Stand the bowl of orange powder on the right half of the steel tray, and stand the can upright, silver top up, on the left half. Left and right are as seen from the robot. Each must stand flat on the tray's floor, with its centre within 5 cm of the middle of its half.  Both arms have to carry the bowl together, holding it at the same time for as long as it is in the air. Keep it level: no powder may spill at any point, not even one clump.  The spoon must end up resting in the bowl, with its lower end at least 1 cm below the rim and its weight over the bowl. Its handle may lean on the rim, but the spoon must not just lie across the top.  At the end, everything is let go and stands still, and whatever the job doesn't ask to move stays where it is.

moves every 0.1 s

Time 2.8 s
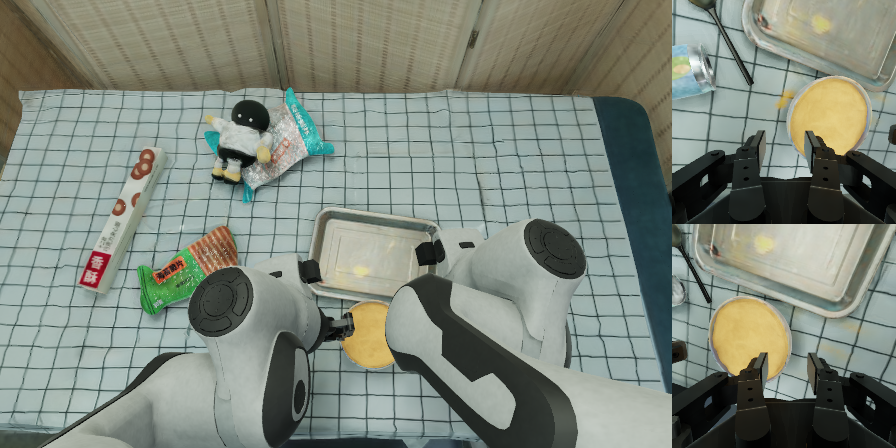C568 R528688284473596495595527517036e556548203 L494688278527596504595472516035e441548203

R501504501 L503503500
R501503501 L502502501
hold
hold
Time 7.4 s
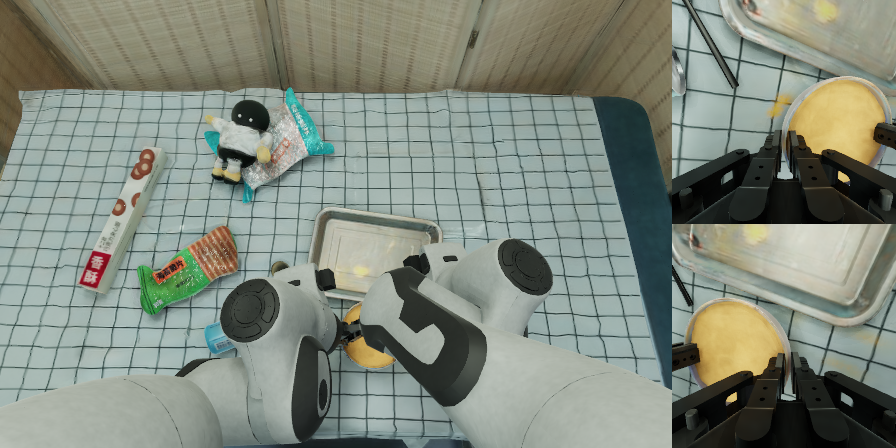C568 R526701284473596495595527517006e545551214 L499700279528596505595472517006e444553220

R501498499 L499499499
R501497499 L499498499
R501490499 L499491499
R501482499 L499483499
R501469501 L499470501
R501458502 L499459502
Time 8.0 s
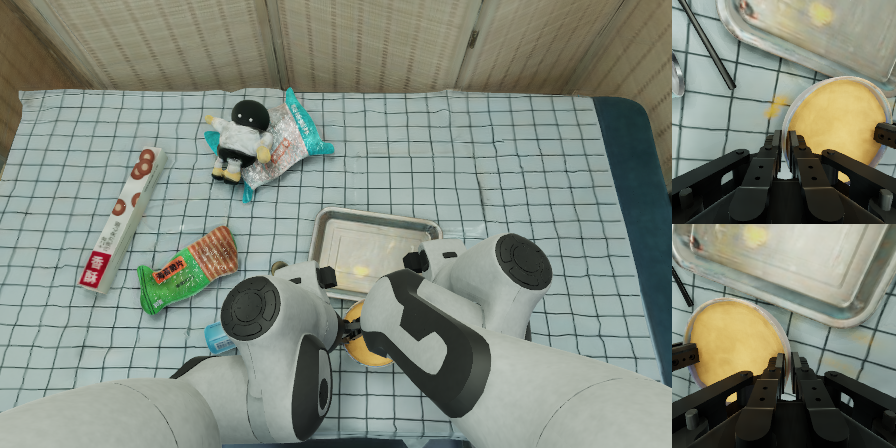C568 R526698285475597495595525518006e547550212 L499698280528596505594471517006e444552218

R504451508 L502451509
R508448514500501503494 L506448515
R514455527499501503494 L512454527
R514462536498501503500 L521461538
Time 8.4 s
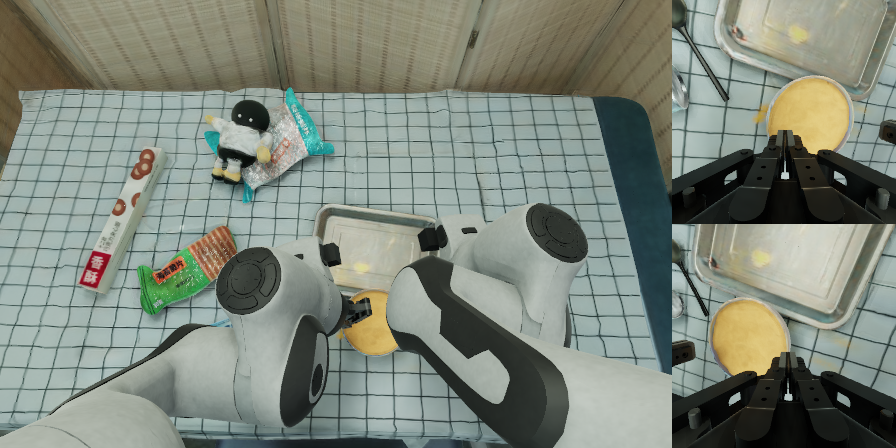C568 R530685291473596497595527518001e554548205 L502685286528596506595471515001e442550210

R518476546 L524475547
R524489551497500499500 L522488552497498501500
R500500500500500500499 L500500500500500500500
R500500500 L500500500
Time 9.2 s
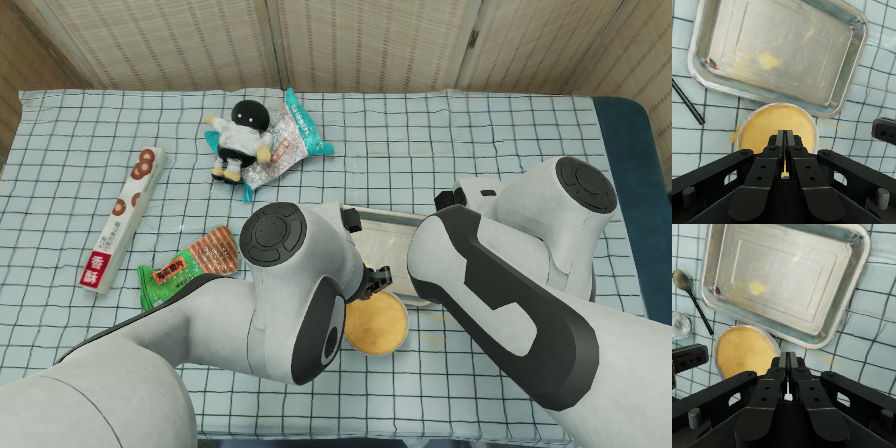C568 R534680300472596498594528517001e554549207 L508681295529595506594470514001e442551214

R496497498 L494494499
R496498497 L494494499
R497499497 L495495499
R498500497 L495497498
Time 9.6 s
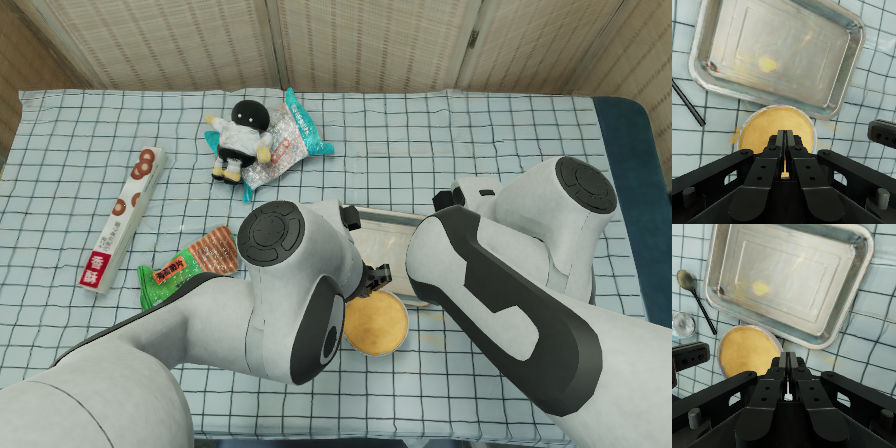C568 R533679300471596498594529517001e554549207 L508679295530595507594470514001e442550213

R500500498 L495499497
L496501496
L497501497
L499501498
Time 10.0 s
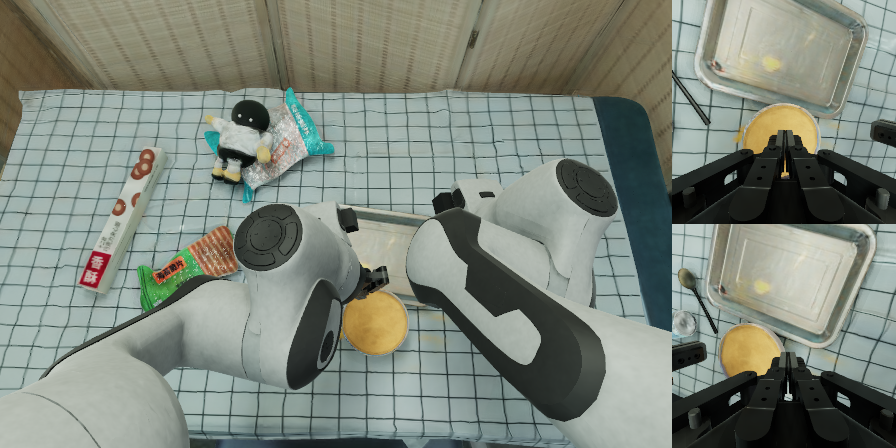C568 R532679299471596498594529517001e554549206 L507679294529595508595471514001e442550212

hold
hold
hold
hold
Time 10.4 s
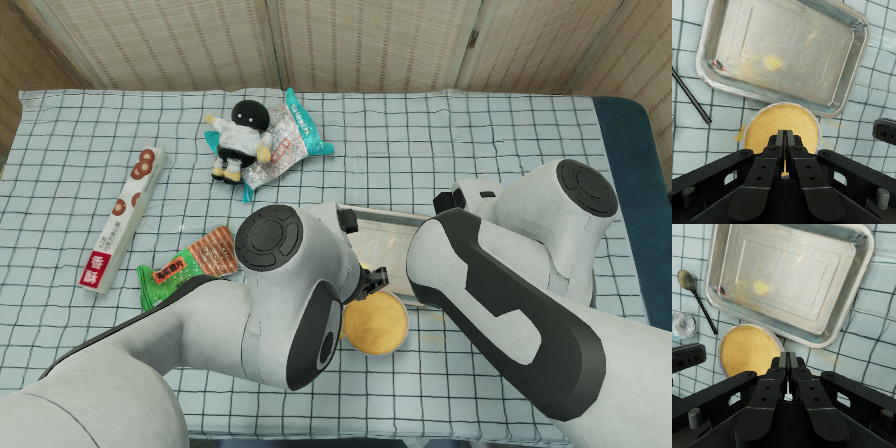C568 R533679299471596498594529517001e554549206 L506679294528596507595471514001e442550212

hold
hold
L501499501
R500502499500500500535 L500500500500500500535
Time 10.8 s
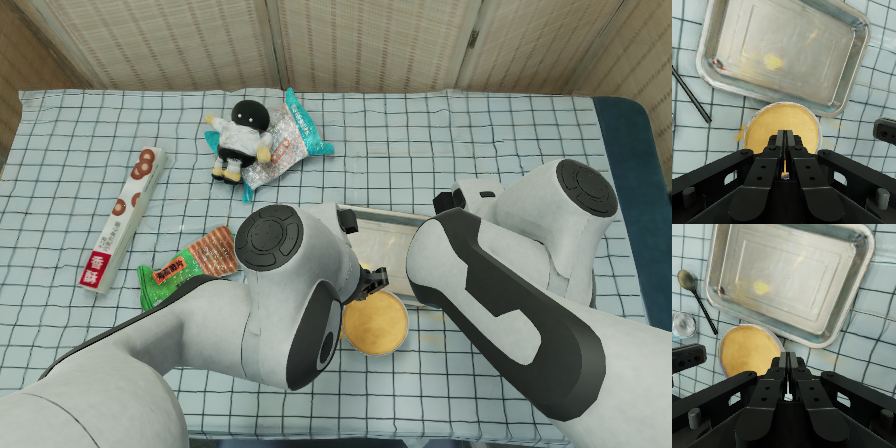C568 R533679299471596498594529516003e554549206 L506679294528596507595471514003e442550212

R499503497500500500535 L498502499500500500535
R497510490500500500532 L491507492500500500532
R494516484499500500523 L484513485500499501523
R490522477499500500515 L475520477500499501514
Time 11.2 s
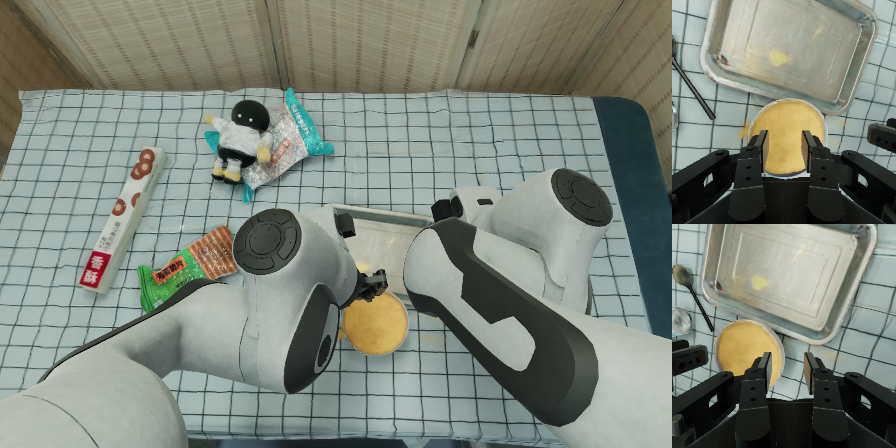C568 R532682297472596498595528517033e554549206 L505681292527596506595472515033e441550211

R488525474499500500506 L470523473500499500505
R489519481 L475517480
R489518485 L479516484
R490518489 L483514488503500500500
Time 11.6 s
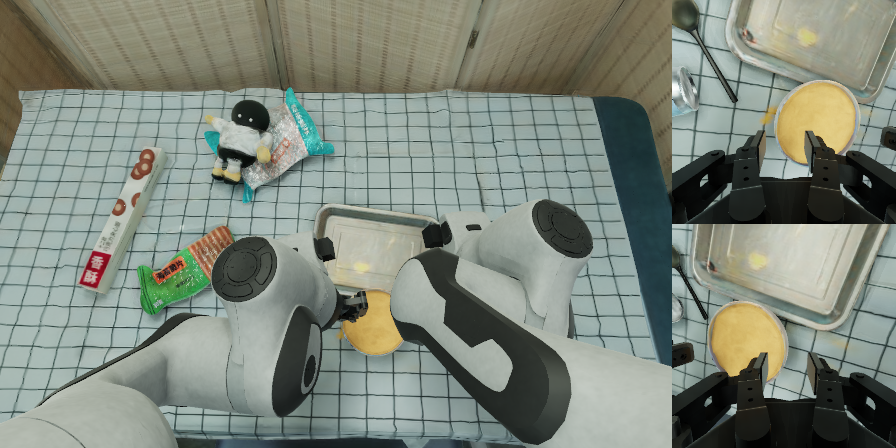C568 R530688290473596497595527516036e553549206 L498687285527596504595473517035e441549210

R490522493500499501500 L491518492503500500500
R491525496 L497521496503500500500
R492525500 L502521499503501500500
R494524502 L505522501
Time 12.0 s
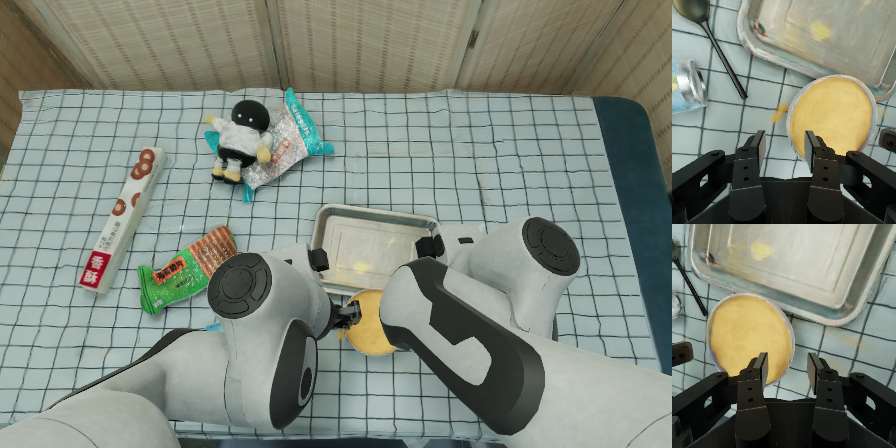C568 R528692288472596497595528515036e551549208 L496691283525597505595474518035e442550211

R495522504 L506522502
R496519505 L506521502
R496517506 L507520503
R495516507 L507518504
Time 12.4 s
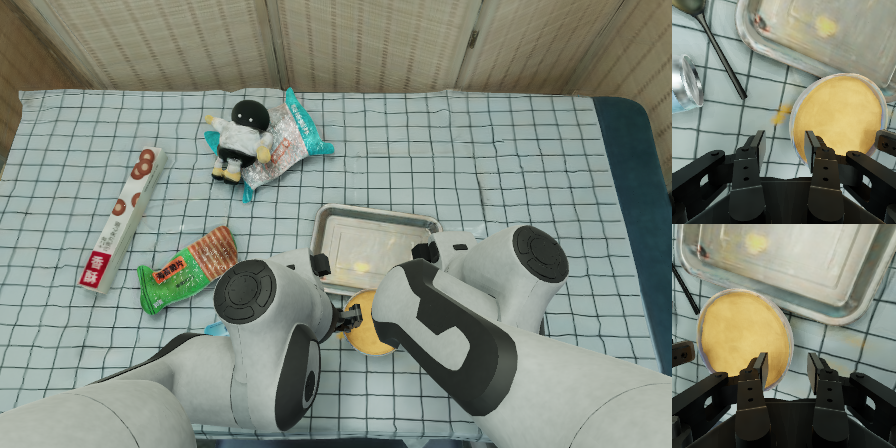C568 R527696287472596496595528515036e548550211 L496695282525597505595474518035e442551215

R495514507 L507516504
R495513508 L507515505
R495512508 L507514506
R496510508 L507512506
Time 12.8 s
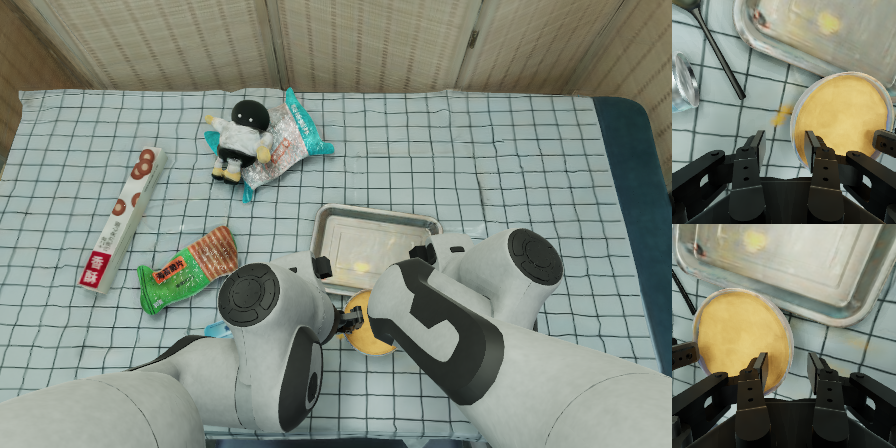C568 R527698287472596496595528515036e546551213 L497697282525597505595474518035e443552218

R496509508 L506510506
R497508507 L505509505
R497507507 L505508505
R496507507 L504507505
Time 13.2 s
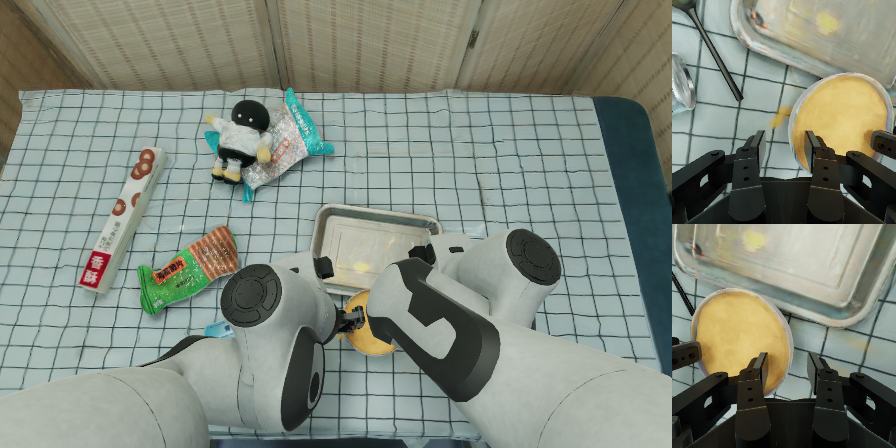C568 R527698287473596496595528515036e546551213 L497698283526597505595474518035e443552219

R496506507 L504507504
R498506506 L502506503
R500505505 L500503503
R501503503 L499501502
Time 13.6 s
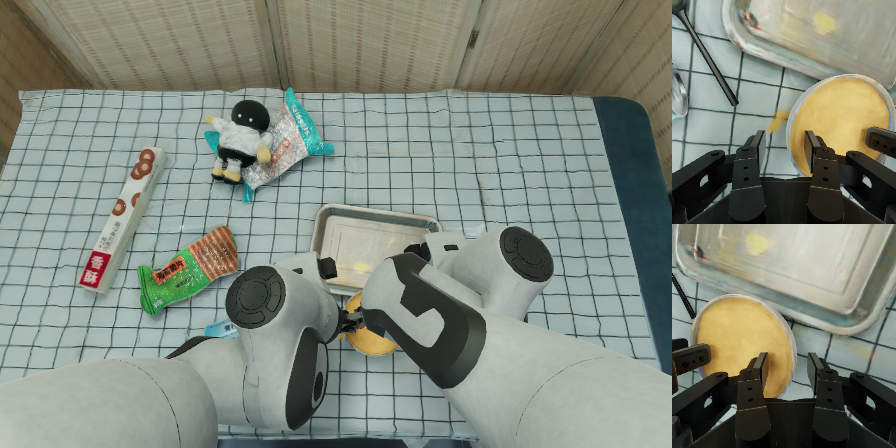C568 R526700288472596496595528517036e544552215 L498700284526596506595474516035e444553222

R502501502
L500498500
R500498500 L500498499
R499497499 L500498499
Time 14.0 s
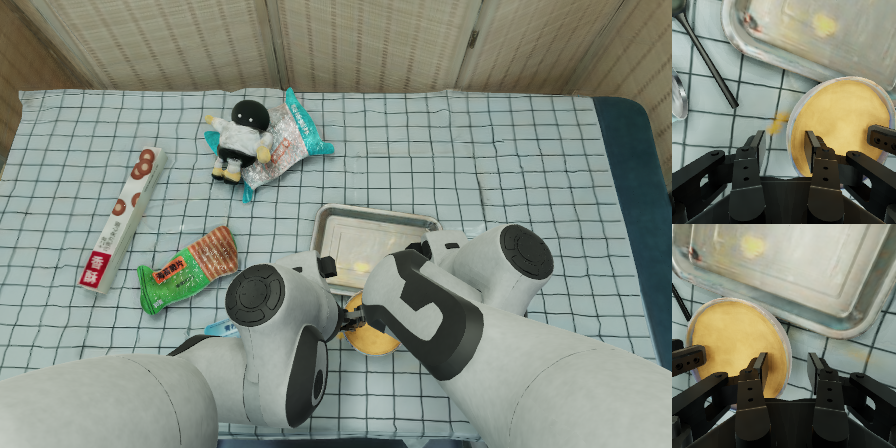C568 R526701289473596496595527517036e543552217 L498700284526596506595473516035e444554222

R498498498 L500498499
R498498498 L499498499
R499498498 L499498499
R499498498 L499498499
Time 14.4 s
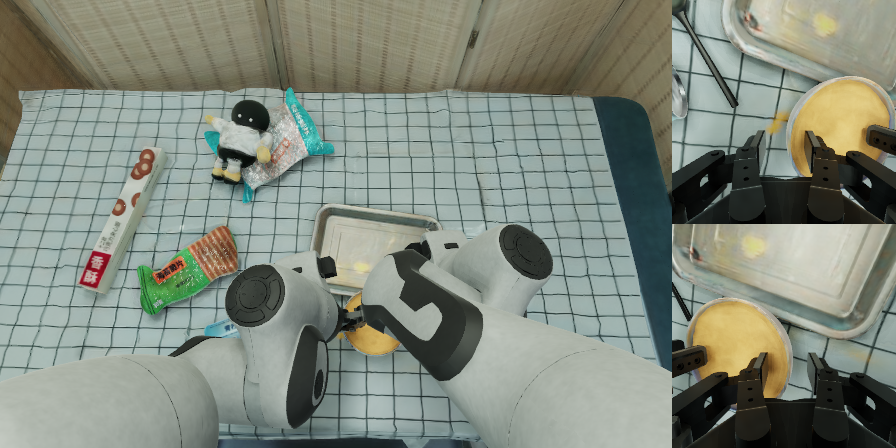C568 R526701289473596496595527517036e543552216 L498700284526596506595473517035e444554222

R499498498 L499498499
R499498498 L499498499
R499498498 L499498499
R499498498 L499498499
R499498498
R500498498
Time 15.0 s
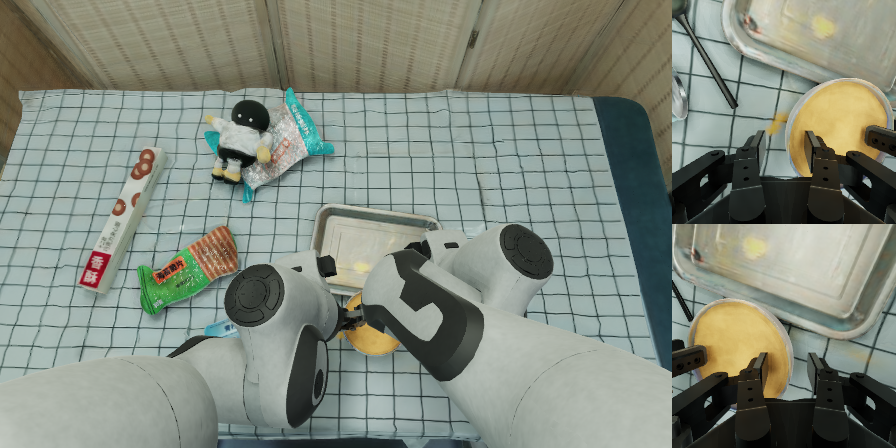C568 R526700289473596497595528517036e543552216 L498699284526596507595473516035e444553222

R500499498 L499500498
R500499497 L499501498
R500500498 L499501498
L499501498
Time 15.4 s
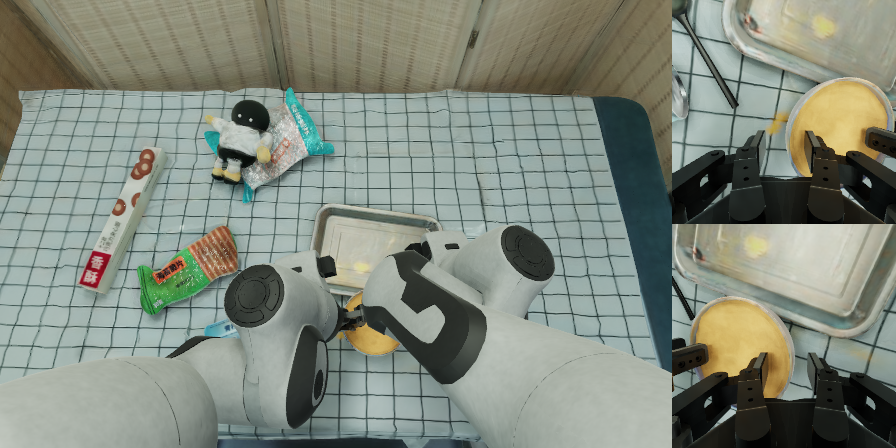C568 R526700288472596497595528517036e544552216 L498699284526596506595473516035e444553222

hold
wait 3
R501501501 L502501500
R503502501498500499500 L504502500499500499500
R503503502 L505503500
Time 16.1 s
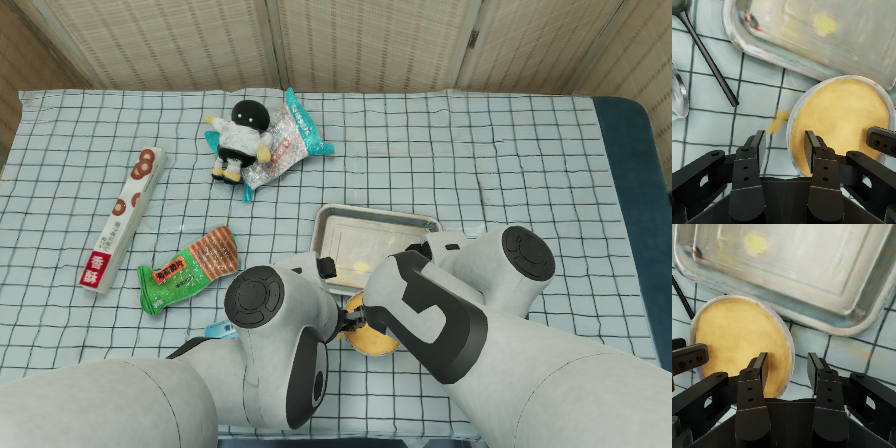C568 R526700288472596496594528517036e544552216 L498699284526596506595473516035e444553222

R504504503 L506504501498500499500
R504504504499499498464 L505504501498500499464
R503504504499499498464 L504504502498500499464
R503504504499499498467 L504504502498500499468
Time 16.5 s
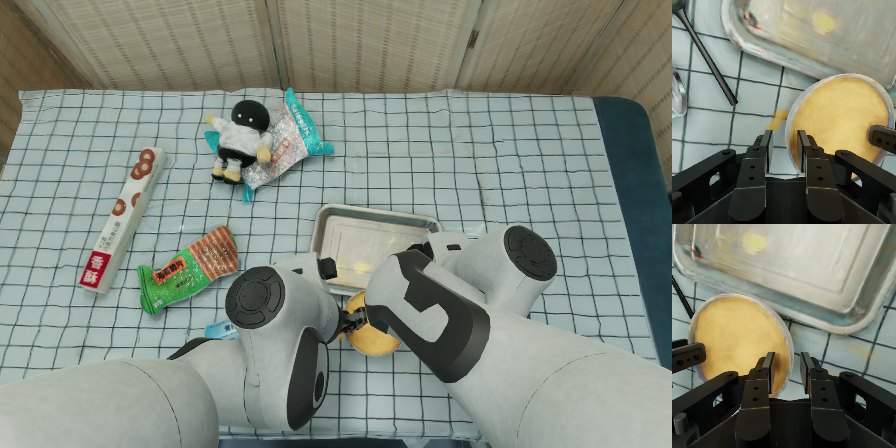C568 R526700288472596496594529516024e544552216 L499699283526596506595473516022e444553222

R503504504499499498476 L504504502498500499477
R503504504499499498485 L504504502498500499487
R503504505499499498493 L503505502498500499494
R503503505500498498493 L502505502499500499494
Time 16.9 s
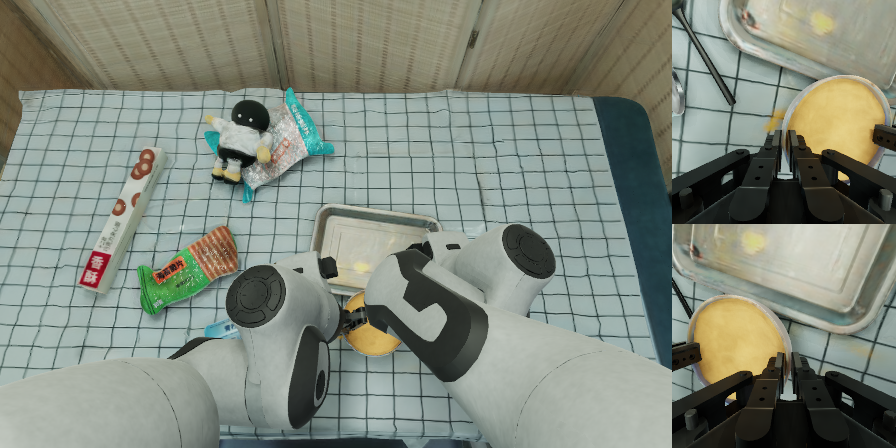C568 R526700288472596495595529516007e544552216 L499699283527596506595473517006e444553222

R503503504500498499493 L502505501499500499494
R503503504 L502505501
R503502503 L502505501
R502502502 L502505501
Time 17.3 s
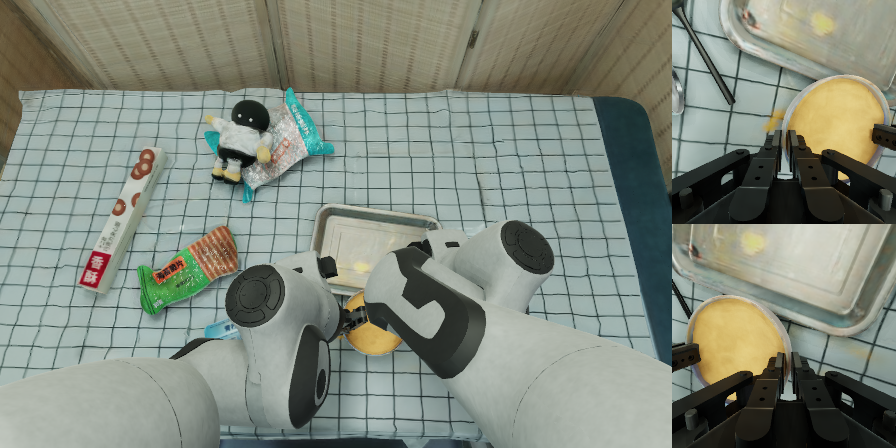C568 R526700288472596494595528516007e543553217 L499699284527596506594472518006e444553222

R502502502 L502505501
R502502502 L502505501
R502502502 L502505501
R502502502 L502505501
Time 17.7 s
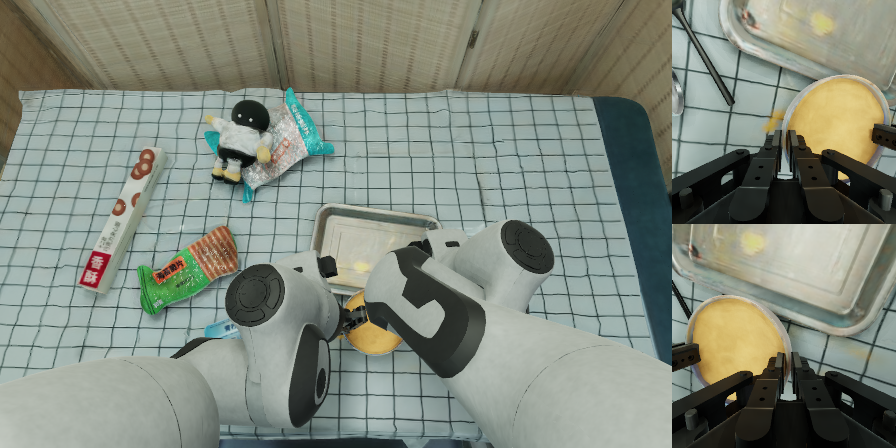C568 R526700289472596494595528516007e543553217 L499699284527596506594472518006e444553222

R502502502 L501505500
R502502501 L501505500
R502502501 L501505500
R502502501 L501505500
R502502501 L501505500
R502502501 L501505500
R502500501 L501503500
R502499501 L501501500
R502490501 L501493500
R502482501 L501484500
R501474501 L501476500
R499467500 L499468500
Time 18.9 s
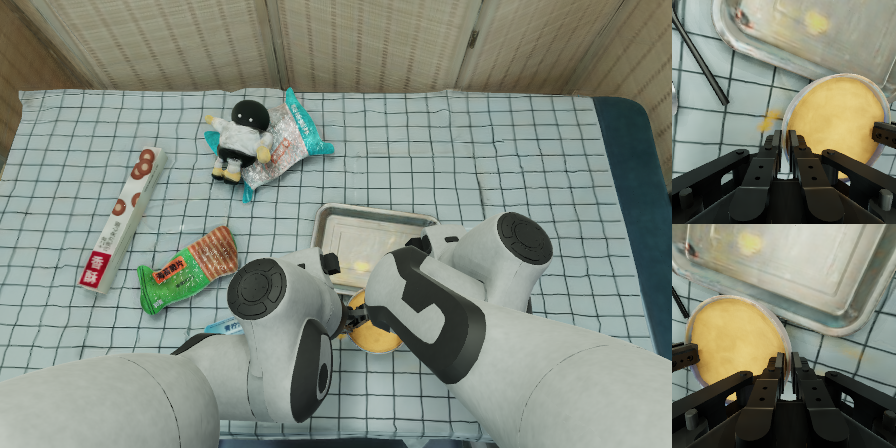C568 R528699289475597493595526518007e544552216 L501698284528596504594471518006e443553221

R497468498 L496469499
R495472497502502503493 L494472498
R495479495502502503493 L494478496
R495485494501502503493 L494484494
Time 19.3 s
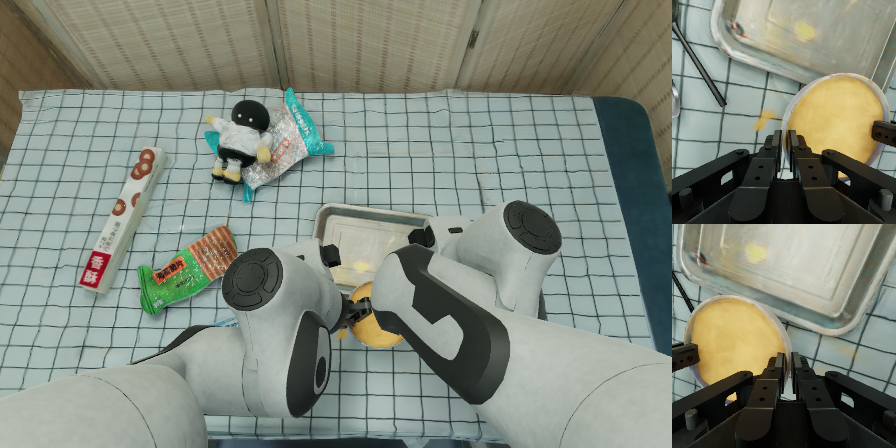C568 R528694291475597493595526518007e547551213 L501693286529596505594471517006e443552217

R495488493501502502493 L494488493
R495489492 L494490493
R495489493 L494490494
R495490494 L494490494
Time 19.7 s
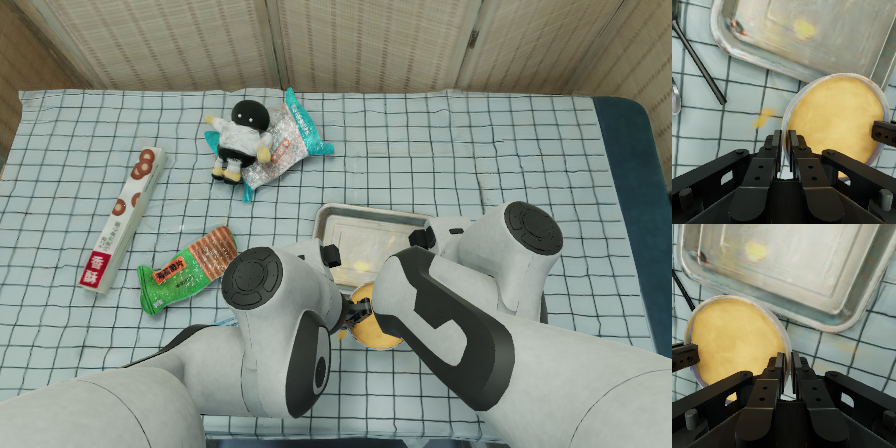C568 R528693290475597493595526517007e548550212 L501692285529596504594471516006e443551216

R495490495501501503493 L494491496
R496492497 L495493497
R497495498 L496496498
R499498500 L498499499
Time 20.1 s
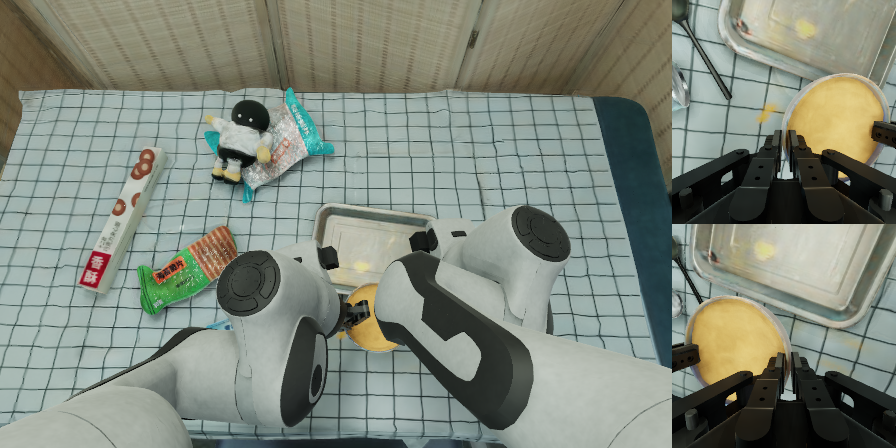C568 R527691289473596494595528517007e550549209 L500689284528596505595472517006e442550212

L499502501
R500502501 L499503501
R501502502 L500503502
R501502502 L500503502
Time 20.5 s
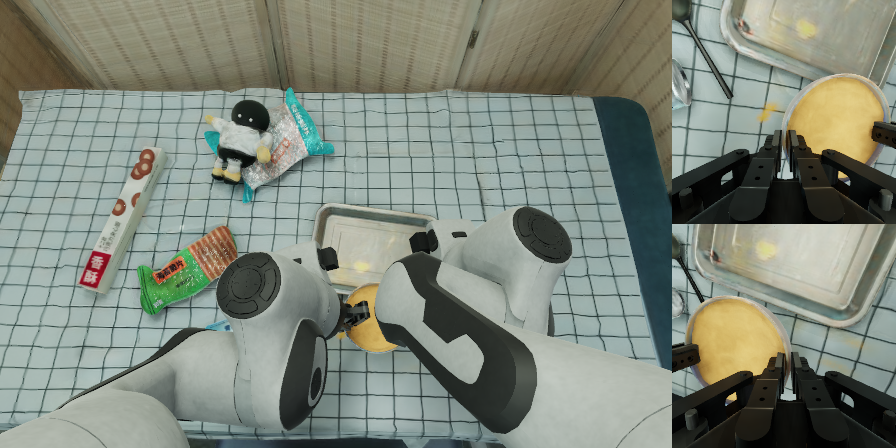C568 R527691288473596494595528517006e551549208 L500689283527596505595472517006e442550211

R501502502 L500503502
R501502502 L500503502
R501502502 L500503502
R501502502 L500503502
R501502502 L500503502
R501502502 L500503502
R500501502 L500503502
R500501502 L500502502
R500500503 L499501502
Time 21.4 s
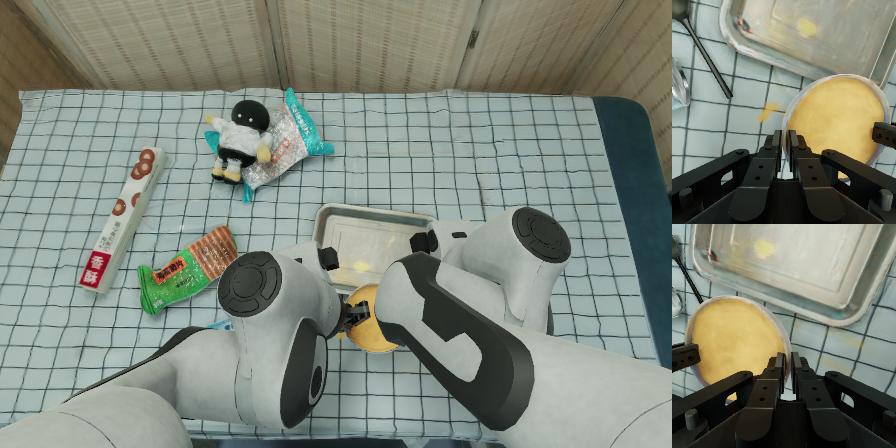C568 R527691288473596494595528516006e550549209 L500690283527596505595472517006e442550212

R500500502 L499501502
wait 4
R501500502 L500501501
R501500503 L501501502
R505500509 L504501508
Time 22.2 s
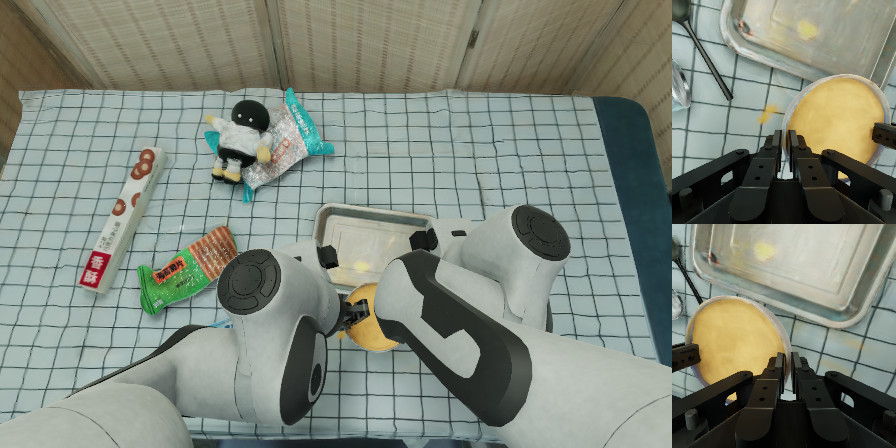C568 R527691289473596494595528516006e550550210 L500690284527596505595472517006e442550213

R508500515 L507501514
R514500525 L513501524
R519500533 L518501532
R523501539 L523502538
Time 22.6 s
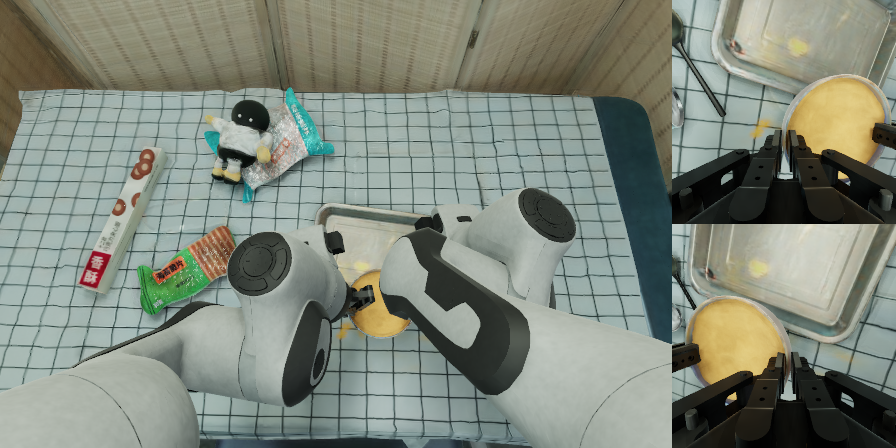C568 R529690296472596495595528516006e548551213 L502689291527596506595473516006e442552217

R526502543 L525503542
R527503544 L526504543
R525503542 L525504541
R520503532 L519504531
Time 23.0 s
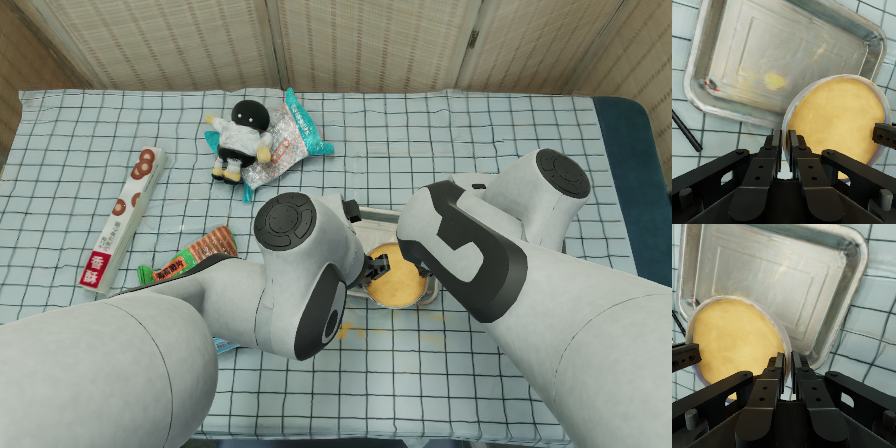C568 R535691308472596495595528516006e545554221 L508689303527596507595472516006e444555227

R517502528 L516503526
R515501523 L514502522
R513500521 L513500520
R512499519 L512499518
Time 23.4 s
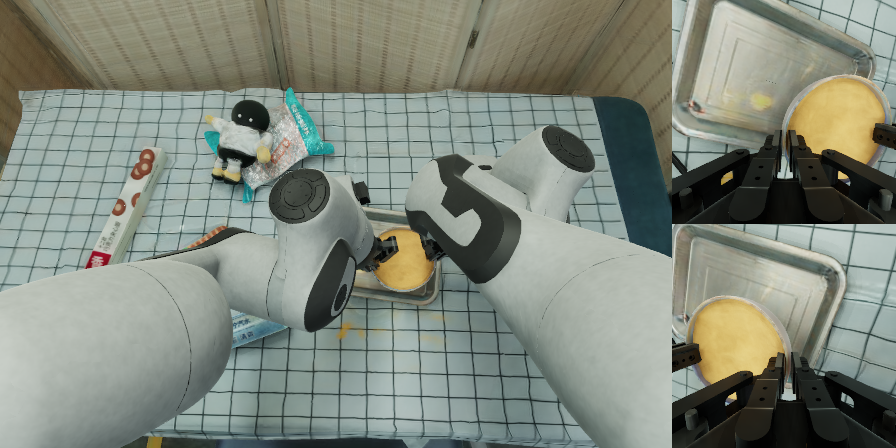C568 R539691315473596494595528516006e543557227 L512690310527596507595472517006e445559232

R510499513 L509499512
R508499511 L508499510
R507498509 L507498508
R507498509 L506498508
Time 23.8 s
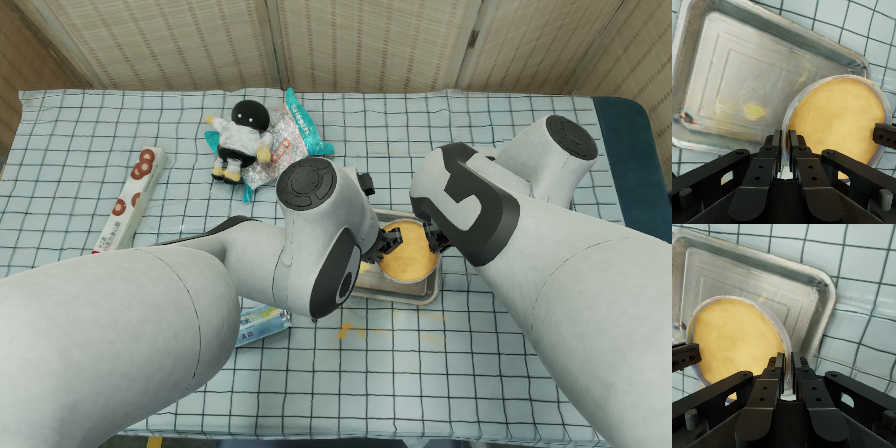C568 R540692318473596494595528516006e543559229 L513691313528596506594472517006e446560235

R507497510 L507497509
R507498509 L506497508
R506498508 L506498507
R506498506 L505498505
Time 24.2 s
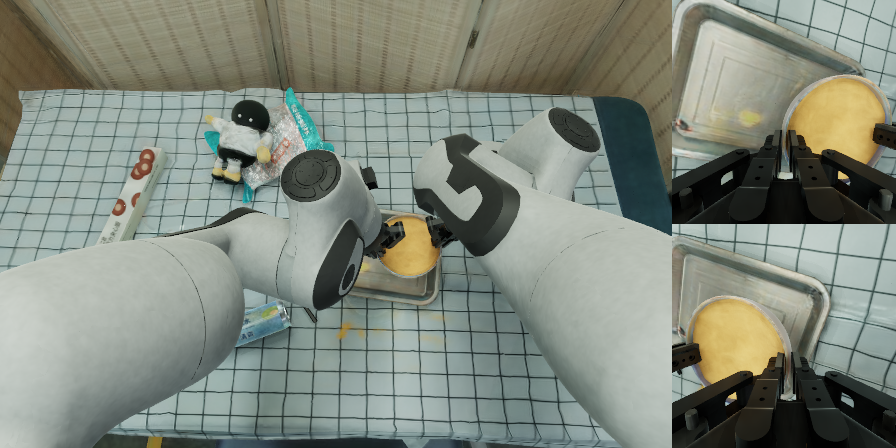C568 R541692321473596494595528516006e542560231 L514691316528596506594472517006e446561236

R504498504 L504498503
R504497502 L503497501
R503497501 L502497500
R502497501 L502496500
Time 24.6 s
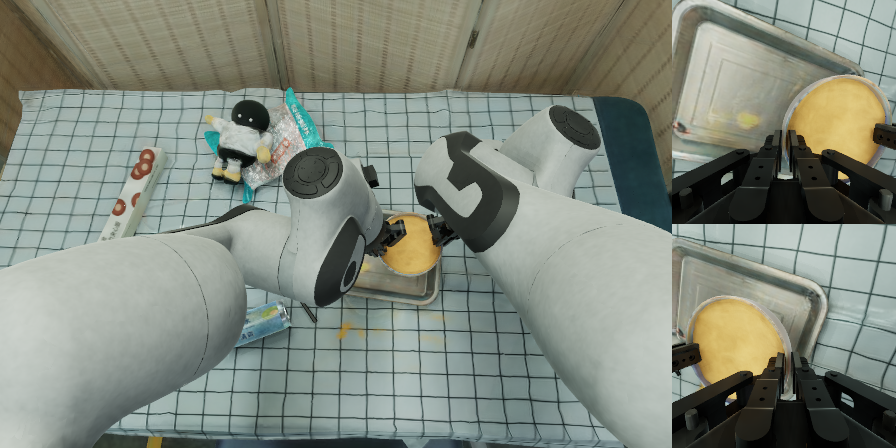C568 R542692321473596494595528516007e542560232 L515691316528596506594472517006e446562237

R502497501 L502496500
R502497501 L502497500
R502497501 L502498499
R502498500 L501498499
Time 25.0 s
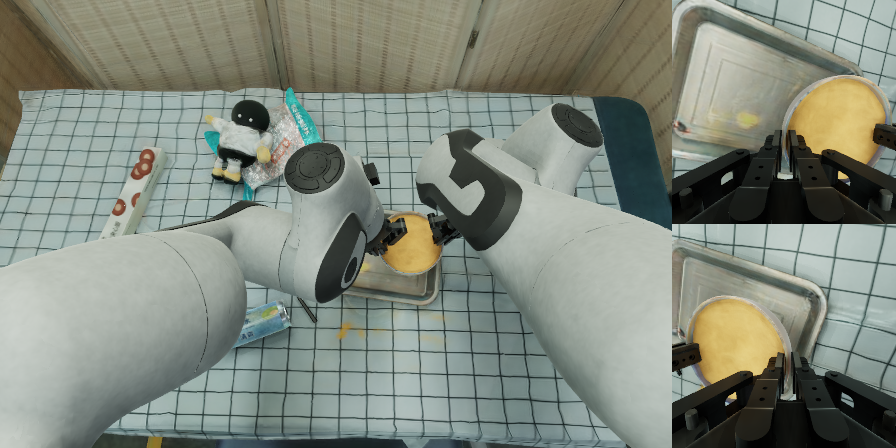C568 R542691321473596494595528516007e542560232 L515690317527596505595472517006e446562237

R502499500 L501499499
hold
hold
hold
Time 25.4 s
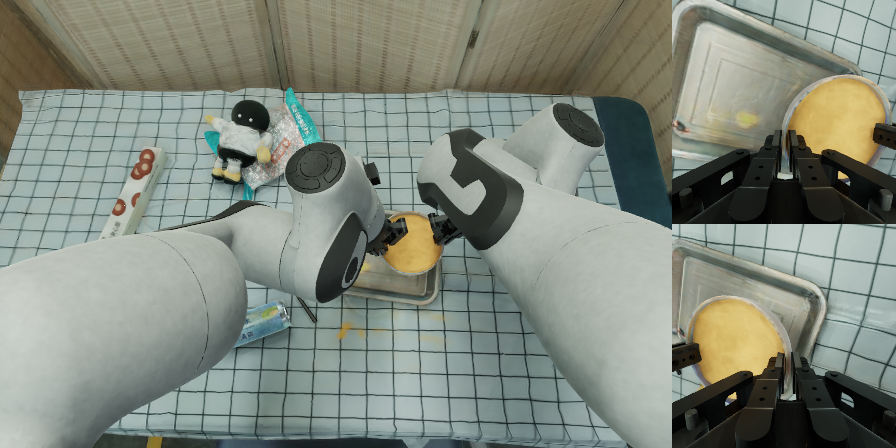C568 R542691322472596494595528516007e542560232 L515690317527596505594472517006e447562237

R501502499 L500502499
R501505499 L500505499
R501511499 L500512499
R500516499 L500517499
R500520500 L499520500
R500518501 L499518501
